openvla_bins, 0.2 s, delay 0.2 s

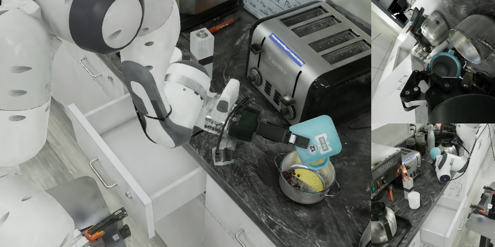R 256 42 977, 91 31 -27, 27 3 96, 84. Camera 888, 0 -67 -74

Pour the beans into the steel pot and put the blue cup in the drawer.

112 118 128 106 111 125 128
